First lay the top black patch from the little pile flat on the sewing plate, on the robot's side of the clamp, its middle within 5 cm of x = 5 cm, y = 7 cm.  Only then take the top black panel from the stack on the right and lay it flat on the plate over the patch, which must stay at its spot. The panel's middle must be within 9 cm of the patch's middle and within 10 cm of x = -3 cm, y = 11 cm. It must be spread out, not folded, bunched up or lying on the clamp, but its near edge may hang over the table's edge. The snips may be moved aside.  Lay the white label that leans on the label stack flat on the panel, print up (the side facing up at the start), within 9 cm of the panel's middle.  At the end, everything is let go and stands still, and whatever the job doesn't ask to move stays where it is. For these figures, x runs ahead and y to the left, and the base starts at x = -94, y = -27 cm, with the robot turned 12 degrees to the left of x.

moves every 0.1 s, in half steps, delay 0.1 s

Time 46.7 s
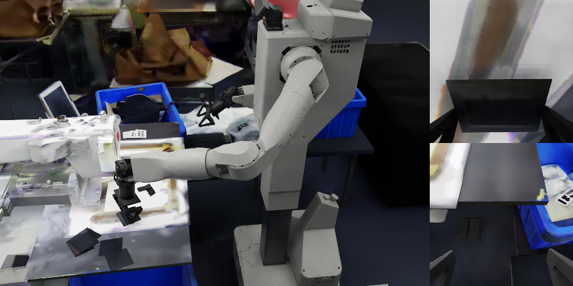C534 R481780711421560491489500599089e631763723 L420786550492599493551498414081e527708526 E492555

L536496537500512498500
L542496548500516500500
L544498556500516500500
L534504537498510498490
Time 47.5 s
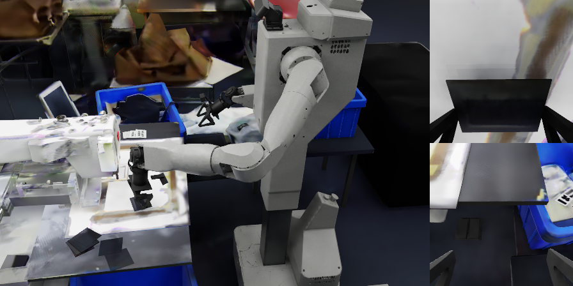C534 R481780711421560491489500599089e631763723 L430784568490599494536498407081e530708524 E492555

L507502566500512500500
L506502560500510498500
L505504568500512498500
L505502570498512498500
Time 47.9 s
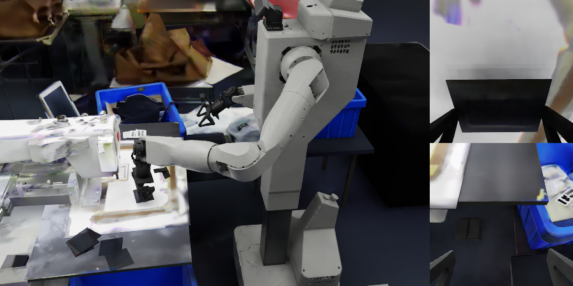C534 R481780711421560491489500599089e631763723 L430784580490599496530499405081e527709527 E492555

L506502560500510498500e477496519
L505500566500510500500
L498494560500510502490
L498494556500510502504
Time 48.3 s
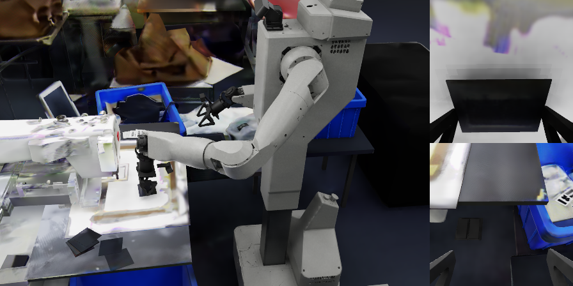C534 R481780711421560491489500599089e631763723 L432786590491599495524498403081e523710530 E492555

L500502548500508500500
L502506538
L501508530500504500500
L501508522
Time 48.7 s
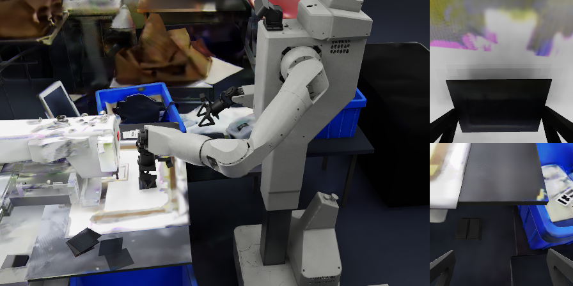C534 R481780711421560491489500599089e631763723 L431785599489599497520499402081e520711533 E492555

L502506512498504498490
L504510508498502498504
L502512508
L502514510
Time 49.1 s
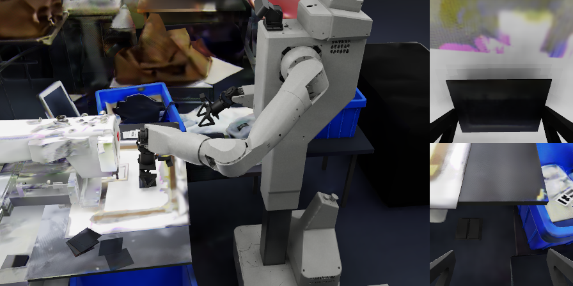C534 R481780711421560491489500599089e631763723 L431786602489599497518499402081e519712535 E492555

L504514510500502498490
L504514508e494492504
L502512506500500500504e494492502
L500504502
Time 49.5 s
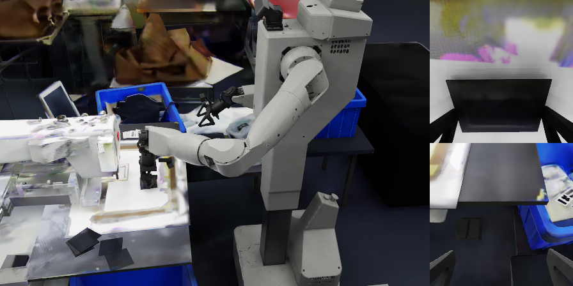C534 R481780711421560491489500599089e631763723 L432790603490599496518498402081e518712536 E492555

hold
hold
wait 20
L500496500500500500490
L500496500500500500504
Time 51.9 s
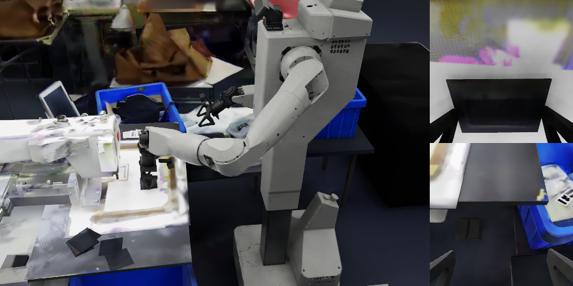C534 R481780711421560491489500599089e631763723 L432790603490599496518498402081e518712536 E492555

L500496500500500500514
L500496500500500500510
L500496500500500500507
hold
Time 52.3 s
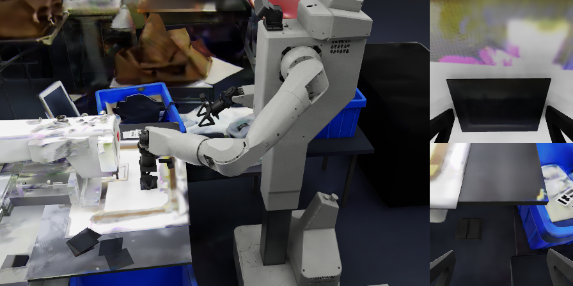C534 R481780711421560491489500599089e631763723 L432790603490599496518498402088e518712536 E492555

hold
hold
R500500506502496500462 L500484500
R500502510502492498462 L500472500
R501508524504482496477 L510456506
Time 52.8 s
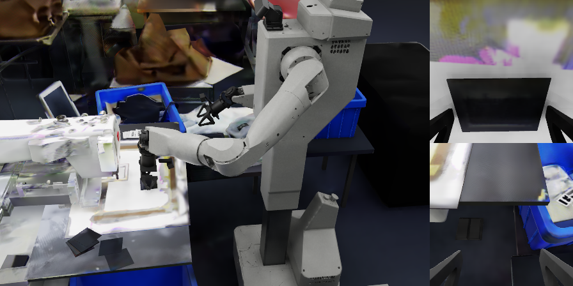C534 R481780711421560489486500599055e631763727 L432789604490599496518498402088e518711536 E492555

R501516534508474494500 L519444515
R504520542512470492500 L533450529
R504520542510470492500 L544462536
R503516534508476494500 L541478534
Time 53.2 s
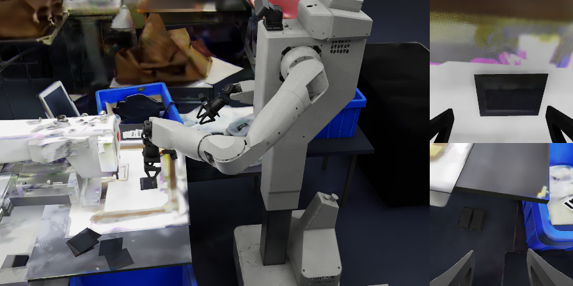C534 R482784717428565477467497594051e628760744 L437780610489599496518498402088e518709535 E492555

R503516534508478494500e478464601 L546490536
R503514528506476494500e476460599 L552498538
R505516532508472492500 L560500546500502500500
R501510532508482496500 L543502532
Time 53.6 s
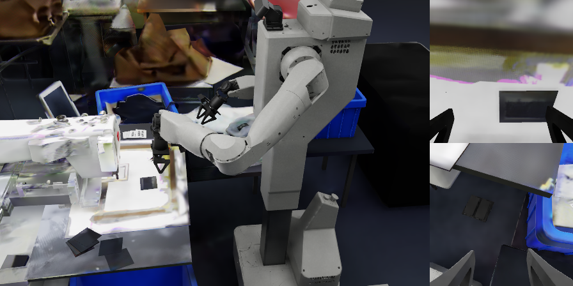C534 R483788723435569468452495588051e624754762 L447778618488599497518499402088e518710534 E492555

R501508526506484496500 L541502530
R505514522504480494500 L546500536
R505516530506476494500 L558500550500502502500
R499510530508484496500 L546502540
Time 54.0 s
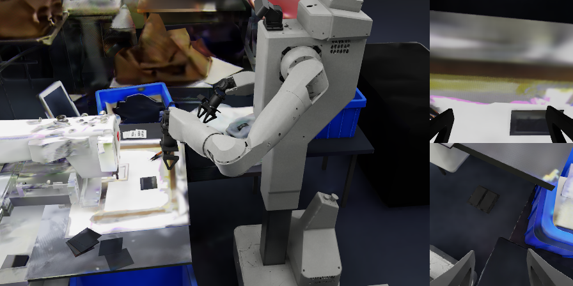C534 R483790727441572463442495581051e621749773 L453779623488599497518499402088e519711535 E492555

R501510524506484496500 L544502536
R505512524504478494500 L546500538
R503516534506476494500 L556498548
R499510530508484496500 L546500540
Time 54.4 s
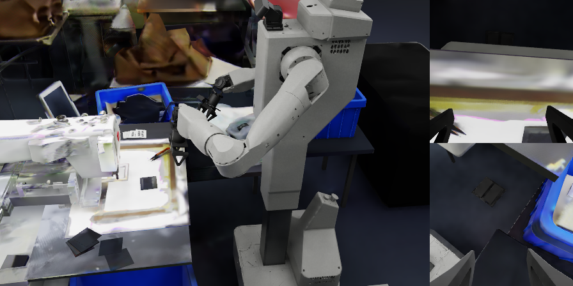C534 R484794733450575457430494571051e615742784 L464779633487599497518499402088e518714537 E492555

R499508524506484496500 L544502538498502500500
R503510524506478494500 L546500538
R503516534508476494500 L558500550
R499508530506484496500e479478525 L546500542
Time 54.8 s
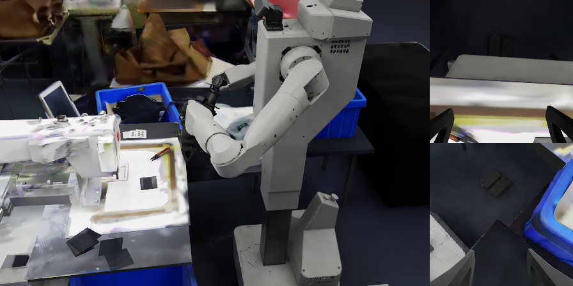C534 R485796737459578453421495561051e610736792 L473780641487599496518498402088e516717541 E492555

R499508528506484496500e479482519 L542500540502502500500
R503512528506480496500 L544502542
R503516532508476494500 L554504550
R496514542510472494500 L555514562500502500463
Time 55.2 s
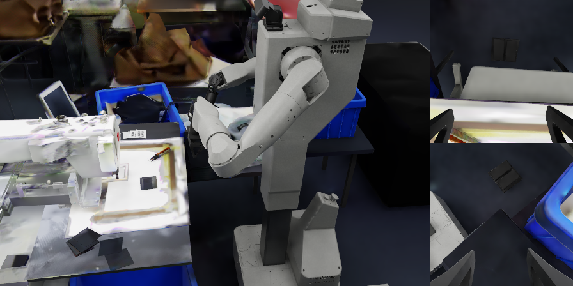C534 R486799741467581451414496551051e605732798 L479780647486599496518499402088e515720545 E492555

R498516546510468494500 L545518566500502500463e476522553
R496512538508476496500e461476524 L532514553500502500477e480514543
R494510536508476498500e465480517 L518520551
R495512532508472500500 L510528556
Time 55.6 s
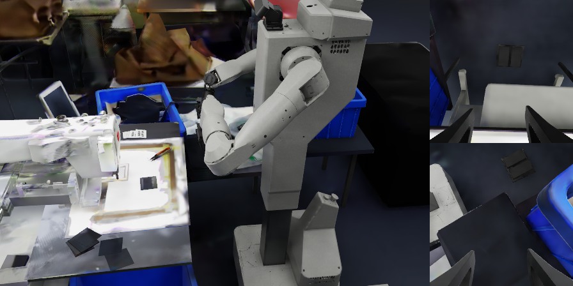C534 R486802749480585450406497533051e597725805 L488784659486599497517499401050e511725554 E492555

R499510526508476498500 L506528544
R491506530510478504500 L514528551
R489508528510472508500 L512532558
R497510522508476504500 L508530546
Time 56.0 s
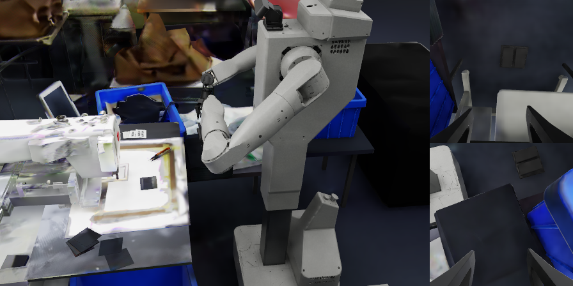C534 R486806754488587452401495516051e591722808 L488790668485599496517499402051e509730563 E492555

R495508524508478506500 L514530553500502500500
R493508524508472510500 L512532558e506536556
R493506522508478508500 L506528548e510534546
R493508522508478508500 L518532551
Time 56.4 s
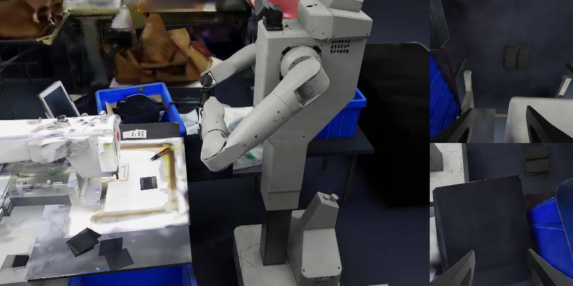C534 R487809758493589455400491497051e586718810 L489797678484599496517499402051e508735572 E492555

R493510524510472510500 L516532555
R495508522508476508500 L506526548
R489504522508478508500 L510524554502502502500
R491508524510472510500 L514534557e518534557
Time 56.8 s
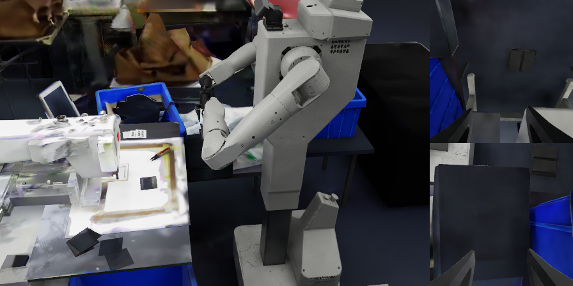C534 R487813762496591459403487480051e583716811 L491803688484599496517499401051e509741582 E492555

R491506520508478508500 L512530546e522534549
R491506522508478508500 L522532551
R491510524508472510500 L516532557
R493506520506478508500 L504524550
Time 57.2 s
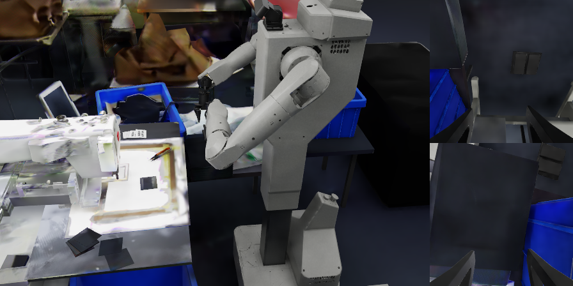C534 R487816765498593464409483462051e580714812 L493810697484599496517499401051e512747591 E492555

R491504522508478508500 L508524554e522526555
R493510524510472510500 L513532560500500502500e533532561
R491506520508478508500 L520536547
R491506520506478508500 L522530553
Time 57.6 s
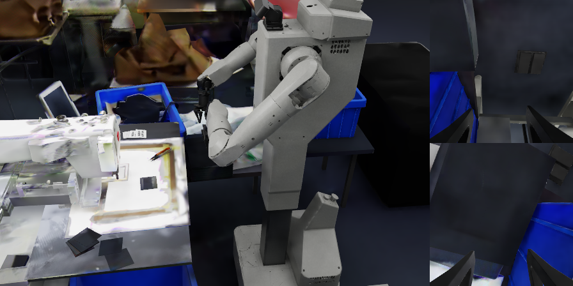C534 R486819770498595470419481444051e578713813 L494817708482598496517499402051e516751603 E492555

R491508522508472510500 L512532558
R495506522508478508500 L506526548e532522551
R493506520508478508500 L510534540e542528546
R495510524508472510500 L520554539
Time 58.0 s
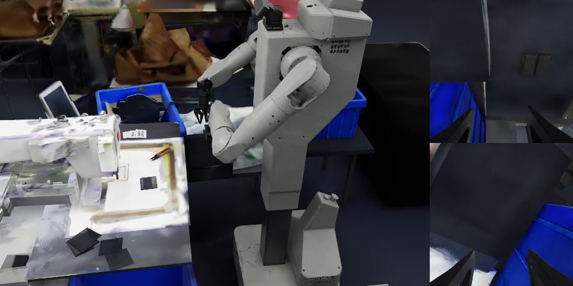C534 R486822773498597474430480431051e577713813 L494822716481598497517500401051e519754612 E492555

R495508520508478508500 L515554525
R495508522508476508500 L509550518
R493512526510468510500 L505556514e547526528
R495506522508480506500 L500542506e547526520
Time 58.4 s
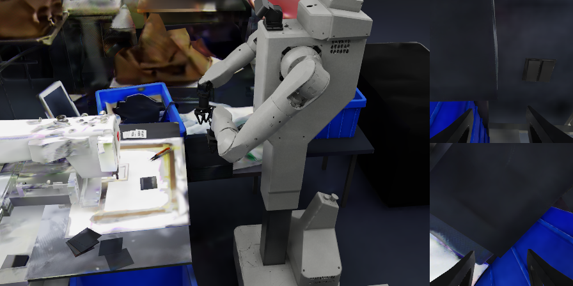C534 R486826778496598480449481416051e576713813 L494834722481598497516500401051e526759618 E492555

R493506520508480506500 L516536501
R493510524508470510500 L518532501
R491514532512464511500e480478507 L506516502
R495516534512464509500e478474509 Le522510505
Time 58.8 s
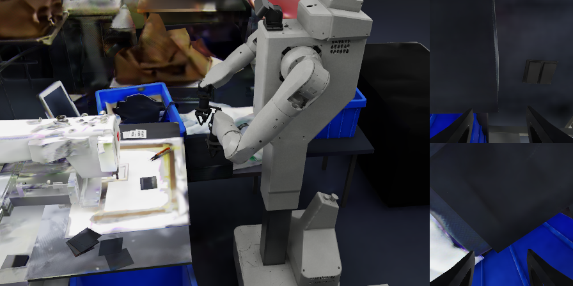C534 R485829781493599485464483408051e575713813 L497841721483598496517499401051e531762621 E492555

R487510535512464511500 Le524510505
R478504537513466515500 L508500500
R487512531513468513500 L514504497
R497516524510470510500 L504500498
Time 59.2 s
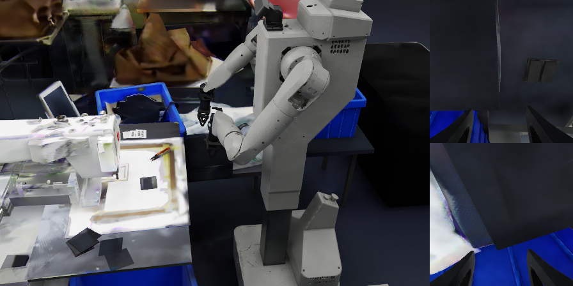C534 R485833787488599491491490401051e573711814 L496841722482598497517500401051e534764621 E492555

R497514514508478506500 L498496498
R490508508506484506500 L498496500e514504501
R490506504504488506500e488496501 Le516504503
R492508502504488506500e488496501 L506498500
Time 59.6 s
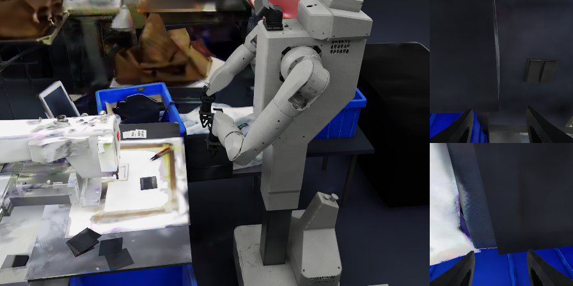C534 R485837790486599495506496400051e572711813 L496840722482598497517500401051e535764622 E492555

R492506504504486504500 L506498500
R484502509504490506500 L498496498
R484502505502492506500 L498496500
R492502498500494504500
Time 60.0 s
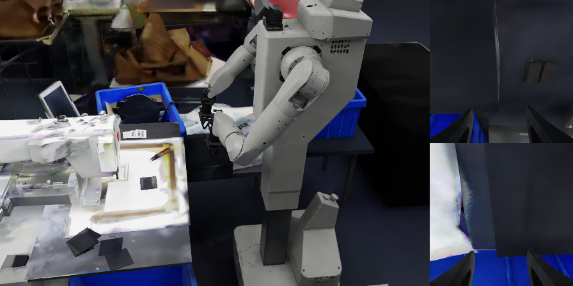C534 R484839791483598496516499401051e571711813 L496841722483598496517499401051e536764622 E492555

R498500496
L498496498
R498496498 L496496498
R498496498 L498496500
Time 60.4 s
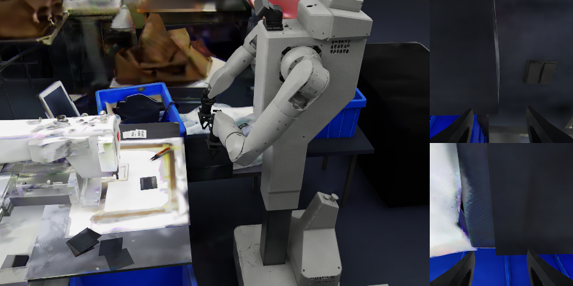C534 R484840791482598496517499401051e571712813 L497841722483598496517499401051e536765622 E492555

R498496498 L500496500
R498496500 L500496500
R498496500
L500496500
hold
L500496500
L500496502
L500496502
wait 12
R498510502 L500510502
R496524504 L502522506
R496544508500498500500 L506542512500496500500
R496554506500496498500 L511550516
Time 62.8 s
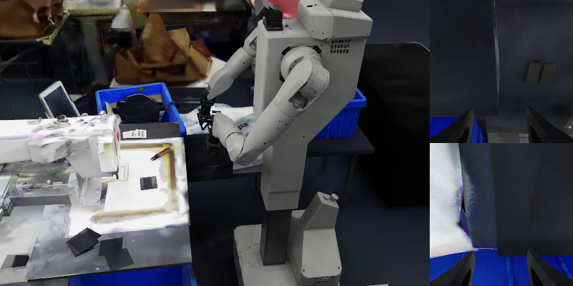C534 R483844792482598496518499402051e571716811 L495845722483598496518499402051e537765624 E492555

R494546506 L515544517500496500500
R492534500500498500500 L511534514
R494526502 L505528512
R492522504 L502524508e521502519
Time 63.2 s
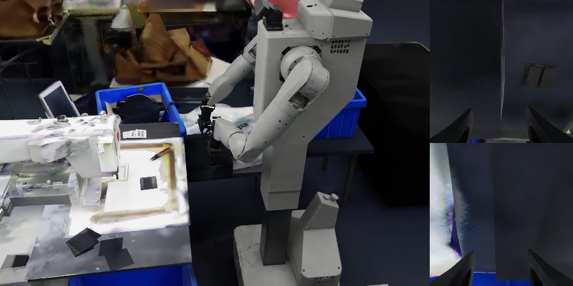C534 R484853792483598496521499402051e571724807 L497853724483598495520499402051e540765628 E492555

R494514506 L502516504e519502513
R498504500e496500498 L512508505e502496504
Re498494502 L508498506e484488499
R500502502 L496498506
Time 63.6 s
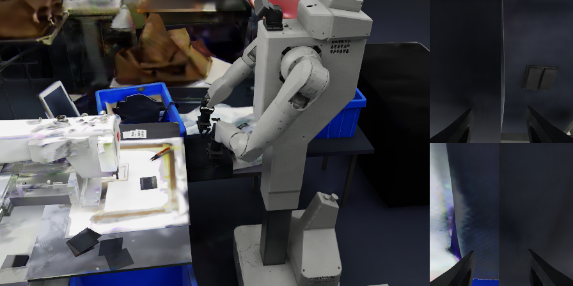C534 R483856793483598496521500402051e570726806 L499857724483598495519498402051e542766630 E492555

Re498500498 L486496505e486488503
R498504504 L492502506
Re500502498 L496500504e486490503
Re500500498 L498498504e480486501
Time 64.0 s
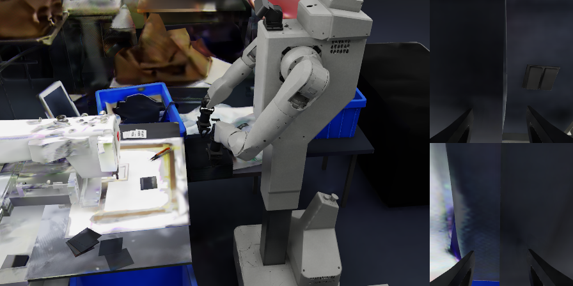C534 R482856794482598496520500402051e569727805 L498858724483598495520498402051e539765631 E492555

R502506500 L496500502
R500504502e500500498 L488496505e492492504
R500506500 L496502504
L498502504
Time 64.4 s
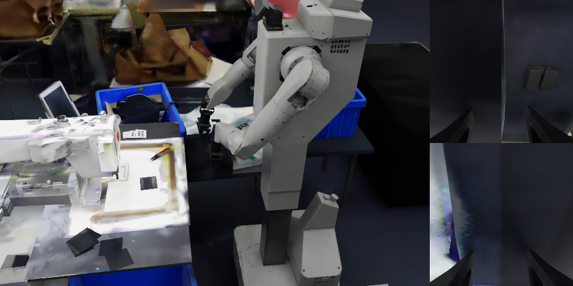C534 R482858794483598496520500402051e569728805 L498859724483598495519498402051e537763631 E492555

Re500500498 L498500504e490490502
R500502502 L498502504
R502504504e500500498 L496500504e486488503
R502506502 L496504504
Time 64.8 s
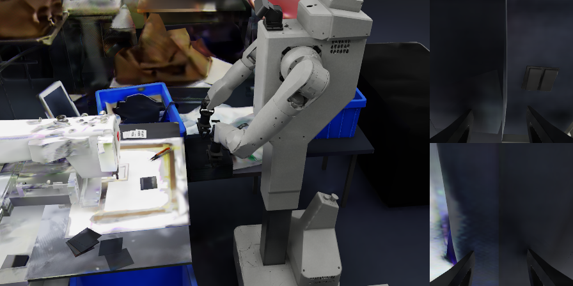C534 R482859793483598496520500402051e569729804 L498860724483598495520498402051e536763632 E492555

L498504504
L496500502
R500498500500500500460 L496500502502500500460
R500498500500500500460 L496500502502500500460
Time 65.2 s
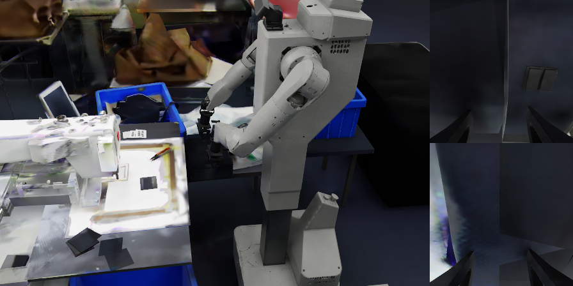C534 R482859794482598496520500402044e569729804 L498860725483598496520499402044e535762632 E492555

R504500496498500500462 L498500494498498500463
R508500494498500500483 L500502498502500500482
R506500498498500498492 L502504492498500500492
R504498498498500498492 L500502492498500500492
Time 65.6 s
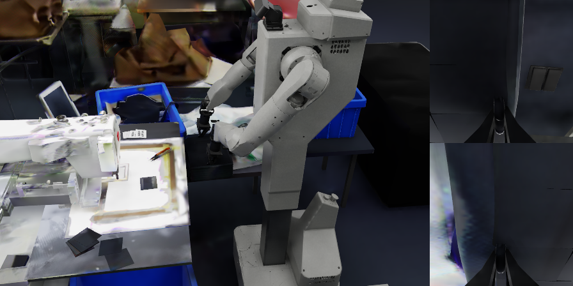C534 R481859794482598497521500402009e569729804 L497859727482598497519500402009e535762633 E492555

R504498498500500500492 L500502492500498500492
R506500498 L500500494
L500500494
R504498500 L500500496
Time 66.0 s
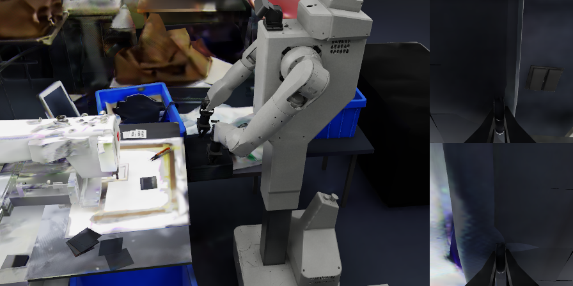C534 R481859794481598497521501402009e569729804 L497859726482598497520501402009e535762633 E492555

L500500494
L500498496
L500498496
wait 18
R498496500
R500492498 L500494502
R502488496 L500488504
R504472490 L498474510
R505460482 L499460518
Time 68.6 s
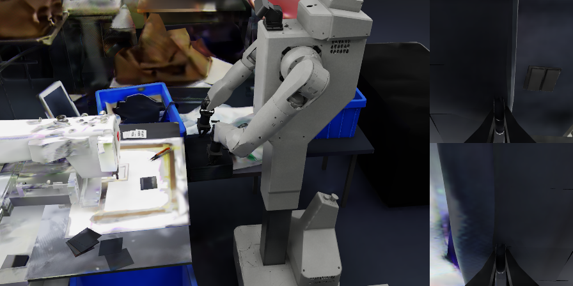C534 R483858792482598497520500402009e570727805 L498859724483598494521498402009e535762631 E492555

R507436478 L497432526e500498492
R505416478 L497406532506504504492e499500486
R509402470 L503394520508504502492
R508396464 L510394502508504502492
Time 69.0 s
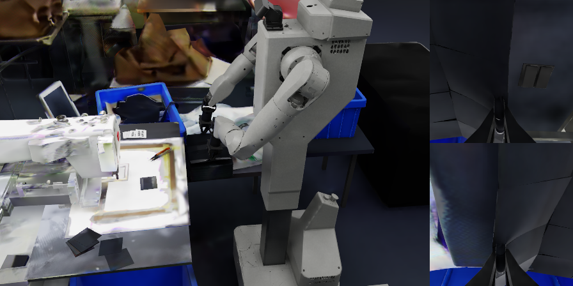C534 R486845786483598496520499402009e571717810 L499846725484598493521496402009e535763626 E492555

R512406443 L507402468506504502492
R513416425500500502491 L504412444506504502492e492504410
R509438426 L501434438506504504492e500504412
R509454428 L506454442506504504492
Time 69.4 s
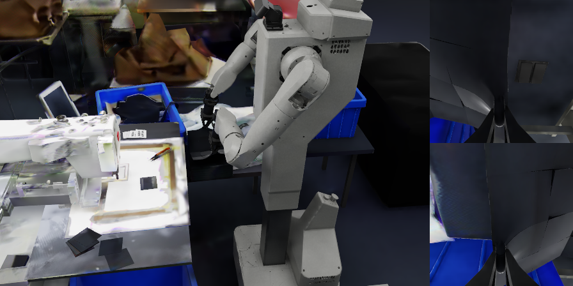C534 R488829772482598496519499402009e570706815 L500830713483598494520497402009e532764612 E492555

R509464436 L512462447506506502492
R504474454 L507466472506504502492
R500472452498502502492 L503464472506504502492
R500466446 L502458464506504502492
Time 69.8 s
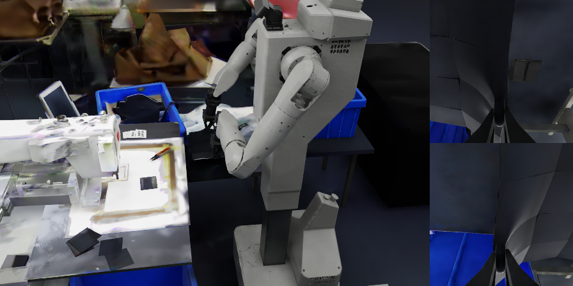C534 R492825763483599497519501402009e571705815 L503828701484598493519496402009e533764598 E492555

R503460428 L506450454508506502492
R500470444 L499466466506504502492
R496470450498502502492 L498468464
R496466446 L502460460504504504492
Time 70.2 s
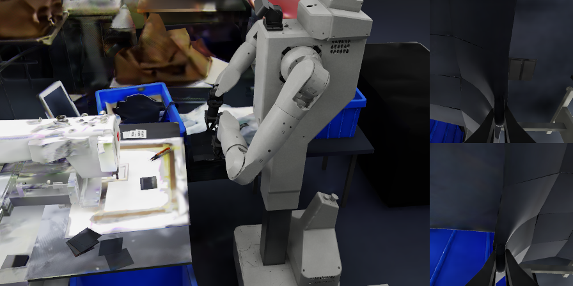C534 R495821752484599497519500402009e571708815 L505823691484599493518496402009e533762587 E492555

R497460426 L506448456506506504492e487472436
R493468440496502504492e492512494 L499464468506504502492e484474453
R494466448496504504492e490508494 L493462466506502504492
R490456448 L498454462506504504492
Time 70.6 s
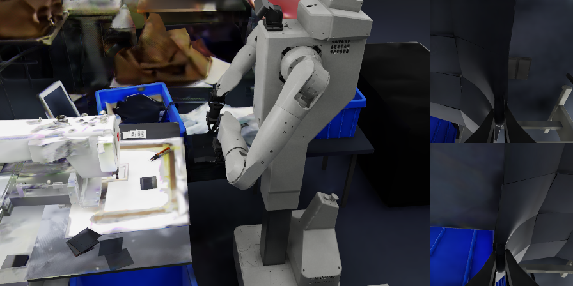C534 R498817740485599497517499401009e572713813 L505818679484598493518496402009e533758575 E492555

R487448436500502506492 L508446458506506502492
R494466446 L501464468504504502492
R497452434 L494446458506504504492
R501430424498504502492 L500424444506504504492e489448426
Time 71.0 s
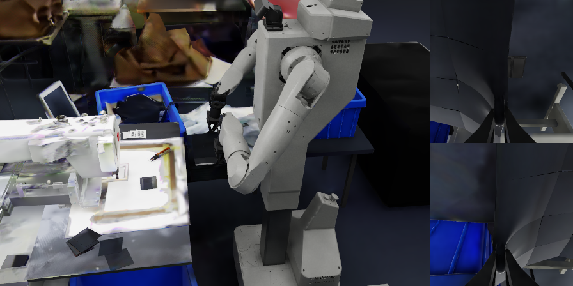C534 R499810731484599499516501401009e571719810 L507812668484599494516496401009e534753563 E492555

R496408406496502504492 L501402430506506504492e484434413
R492402400494502504492e471544473 L487398422504504506492
R490400408496504506492e461546470 L491398426506504504492
R490394410496504506492 L497398432506506504492
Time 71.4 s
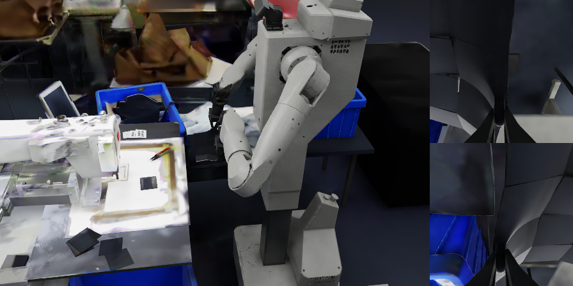C534 R502794715485599500514502401009e568728804 L508794652484599495515497401009e533742548 E492555

R486392405494502506492 L499400430504506504492e493410418
R490398406494504504492 L497400430504506504492e495400418
R494400404494504504492e415552440 L491392426506506506492e504394416
R492398404494502506492e389532441 L493390420506504506492e522394413
